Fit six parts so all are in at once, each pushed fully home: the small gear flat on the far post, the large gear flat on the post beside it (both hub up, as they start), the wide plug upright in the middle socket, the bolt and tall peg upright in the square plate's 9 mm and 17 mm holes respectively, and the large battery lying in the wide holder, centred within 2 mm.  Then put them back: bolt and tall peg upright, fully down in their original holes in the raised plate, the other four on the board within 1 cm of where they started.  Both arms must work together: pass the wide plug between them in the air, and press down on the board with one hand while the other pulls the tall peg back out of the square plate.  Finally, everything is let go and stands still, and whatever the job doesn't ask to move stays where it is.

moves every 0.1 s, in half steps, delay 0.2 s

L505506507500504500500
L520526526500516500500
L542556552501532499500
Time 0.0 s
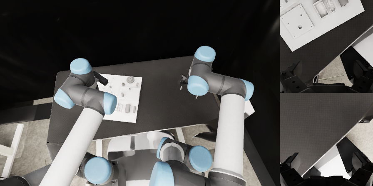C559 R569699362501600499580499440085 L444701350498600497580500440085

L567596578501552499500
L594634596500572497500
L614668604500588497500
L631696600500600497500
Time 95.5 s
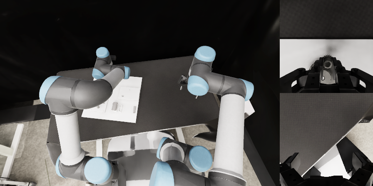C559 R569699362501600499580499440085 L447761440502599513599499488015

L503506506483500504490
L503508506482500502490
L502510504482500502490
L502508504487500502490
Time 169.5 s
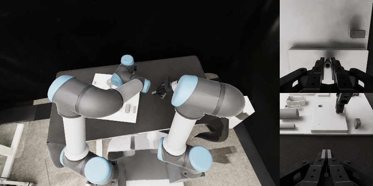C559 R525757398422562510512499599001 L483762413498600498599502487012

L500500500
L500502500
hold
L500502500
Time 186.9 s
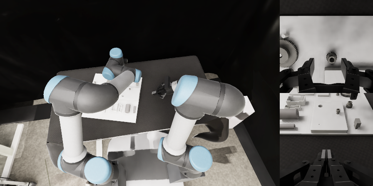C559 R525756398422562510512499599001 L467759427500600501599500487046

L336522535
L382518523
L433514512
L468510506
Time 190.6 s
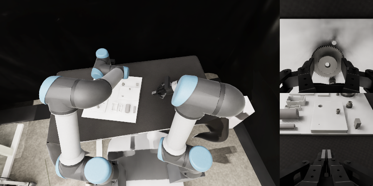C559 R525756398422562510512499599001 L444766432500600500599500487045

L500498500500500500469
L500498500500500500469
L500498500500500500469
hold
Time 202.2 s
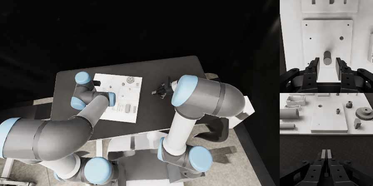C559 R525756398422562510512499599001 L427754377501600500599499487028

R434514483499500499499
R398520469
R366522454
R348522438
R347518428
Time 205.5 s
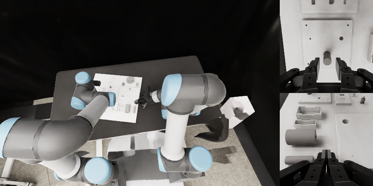C559 R494765384422562510512500599001 L427754377501600500599499487028

R501508501
R501508501
R501508501
R501508501
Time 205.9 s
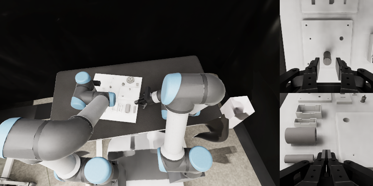C559 R494766384422562510512500599001 L427754377501600500599499487028

R501508501
R501506501
R501506501
R503506500
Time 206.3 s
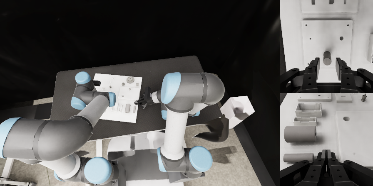C559 R494767384422562510512499599001 L427754377501600500599499487028

R503506500
R503506500
R504504501
R504504501
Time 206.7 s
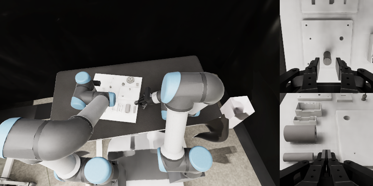C559 R494767384422562510512499599001 L427754377501600500599499487028

R504504501
R503504500
R503504500
R504504501
R504504501
R504504501
R504504501 L500512500
R504504501 L500538500
R504504501 L500550500
R504504501 L500544500
R504504501 L499532499
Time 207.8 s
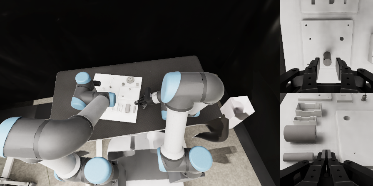C559 R494767384422561510512499599001 L427756377501600500599499487028

R504504501 L499520499
R504504501 L499510499
R504504501 L499506499
R504504501
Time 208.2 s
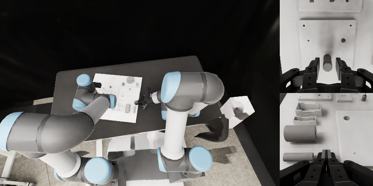C559 R494767384422561510512499599001 L427760377501600500599499487028

R504504501
R504504501
R504504501
R504504501
R503504500
R504504501 L500500500500500500472
R504504501 L500500500500500500472
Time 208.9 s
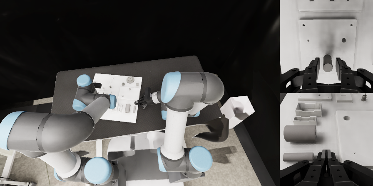C559 R494767384422561510512499599001 L427761377501600500599499487028

R504504501 L501500501500500500472
R504504501
R504504501 L501500501500500500485
R503504500 L500498500500500500485
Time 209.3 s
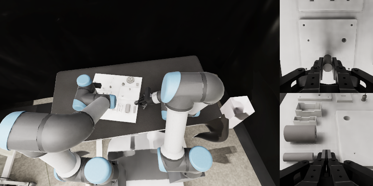C559 R494767384422561510512499599001 L427761377501600500599499487015

R504504501 L500498500500500500485
R504504501
R504504501
R504504501
R504504501
R504504501
R504504501
R504504501
R504504501
R503504500
R504504501
R504504501
R504504501
R504504501 L501496501
R504504501 L501494501
R504504501 L501492501
R503504500 L501490501
R503504500 L501486501
R504504501 L500484503
R504504501 L500482503
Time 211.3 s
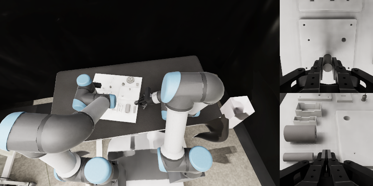C559 R494767384422561510512499599001 L427760377501600500599499487015

R504504501 L500480503
R504504501 L503470503
R504504501 L503460503
R504504501 L504464504
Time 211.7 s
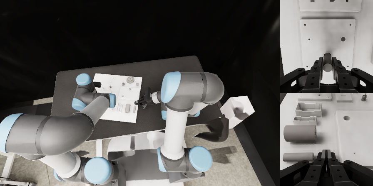C559 R494767384422561510512499599001 L427758377501600500599499487015

R504504501 L503472503
R503504500 L503482503
R504504501 L503490503
R504504501 L503494503
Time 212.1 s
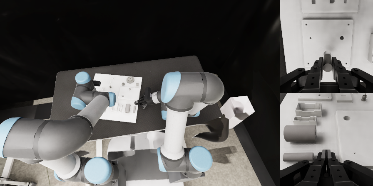C559 R494767384422561510512499599001 L427754377501600500599499487015

R504504501 L504496504
R504504501 L503498503
R503504500 L503498503
R504504501
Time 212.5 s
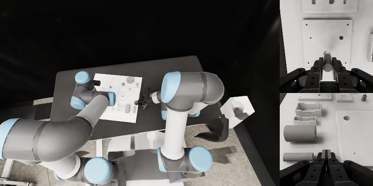C559 R494767384422561510512499599001 L427754377501600500599499487015

R504504501
R504504501
R504504501
R504504501 L521500519499500501490
R504504501 L578502560493500502490
R504504501 L655504606486500503490
R504504501 L730512636479500508490
R504504501 L702512614480500507490
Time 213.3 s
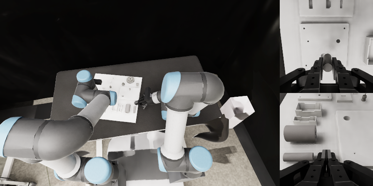C559 R494767384422561510512499599001 L431753380500600500599500487015

R504504501 L722518604481500509490
R504504501 L689518575485500508490
R504504501 L638516550489500506490
R504504501 L591512528493500505490
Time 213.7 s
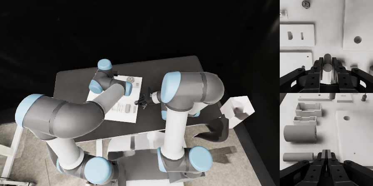C559 R494767384422561510512499599001 L453753394498600493599501487015

R503504500 L550510513
R504504501 L523508505
R504504501 L510508501
R504504501 L503506500
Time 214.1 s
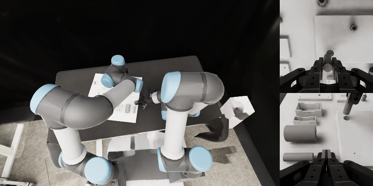C559 R494767384422561510512499599001 L469755400496599490599503487015

R504504501 L500506497
R504504501 L499504499
R504504501
R504504501
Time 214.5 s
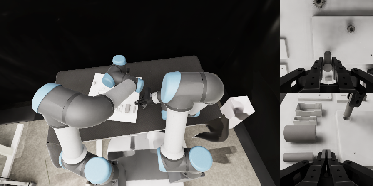C559 R494767384422561510512499599001 L470755400496599489599503487015

R504504501
R504504501
R504504501
R504504501 L500502500
R504504501 L500506500
R503504500 L500508500
R504504501 L500510500
R504504501 L499510499
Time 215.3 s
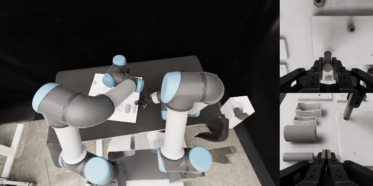C559 R494767384422561510512499599001 L470756400495599489599503487015

R504504501 L499510499
R504504501 L500510500
R504504501 L500508500
R504504501 L499508501
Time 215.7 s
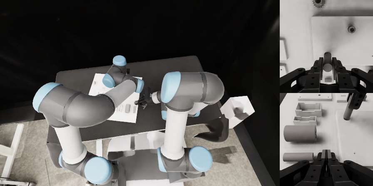C559 R494767384422561510512499599001 L470756400496599489599503487015

R504504501 L500506503
R504504501 L500504503
R504504501 L500504503
R503504500 L500504503
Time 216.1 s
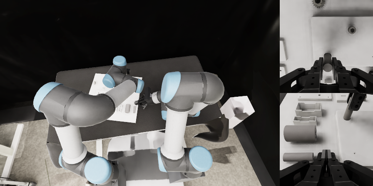C559 R494767384422561510512499599001 L470757401495599489599503487015

R504504501 L500504503504500498490
R504504501 L500504500507500498490
R504504501 L499504499510500495490
R504504501 L498504496513500495490
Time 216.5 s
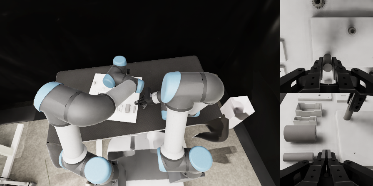C559 R494767384422561510512499599001 L470758401496599489599503487015

R504504501 L498502496513500495490
R503504500 L498502496513500495490
R504504501 L498500496513500495490
R504504501 L498500496510500495490
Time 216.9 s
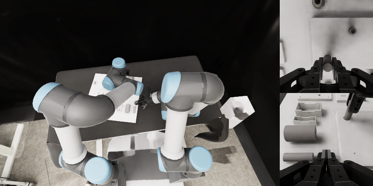C559 R494767384422561510512499599001 L470759401497600493599502487015

R504504501 L498500496510500495490
R504504501 L500502497508500497490
R504504501 L500500497507500498490
R504504501 L500502497
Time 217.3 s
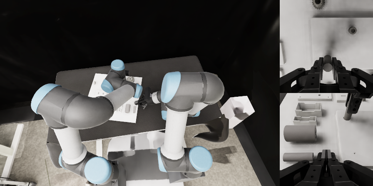C559 R494767384422561510512499599001 L470759400499600497599501487015

R504504501
R504504501 L499502499
R504504501 L500502500
R504504501 L500504500
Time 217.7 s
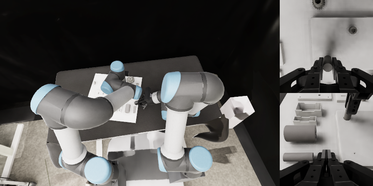C559 R494767384422561510512499599001 L470760400499600499599500487015

R504504501 L500504500
R504504501
R504504501
R504504501
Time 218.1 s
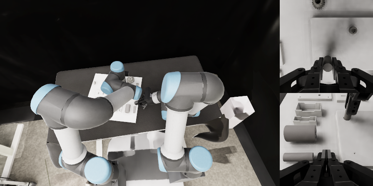C559 R494767384422561510512499599001 L470760400500600499599500487015

R503504500
R503504500
R504504501
R504504501
R504504501
R504498501 L499502499501500499514
R504492501 L499502499501500499510
R507482501 L501498499501500499510
R510470501 L501496499500498500510
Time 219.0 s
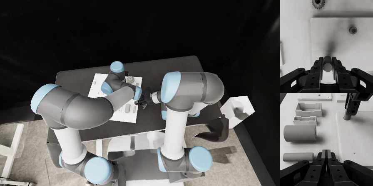C559 R494767384422561510512499599001 L470760400500600500599500487015

R513460501 L500494497
R514456499 L500492497
R516452501 L501490499
R513462501 L500490500
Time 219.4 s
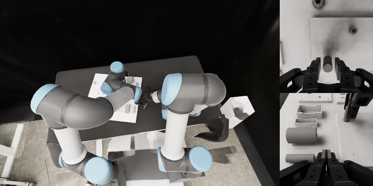C559 R494765384422562509512500599001 L470761400500600500599500487025

R531432499500500500540 L500464500501500499540
R549402496500500500540 L500436500501500499540
R547412496500500500540 L499434499501500499540
R538432497500500500540 L499440499501500499540
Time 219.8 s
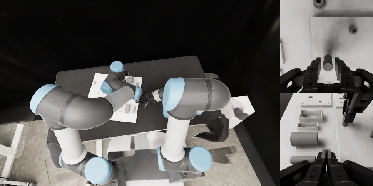C559 R496759383422562509512500599001 L470759400499600499599500488026

R524458497503502500540 L499452499500500500540
R513476501503502500540 L500464500500500500532
R509486502503502500540 L500470500500500500520
R506492503500500500540 L500474500500500500519
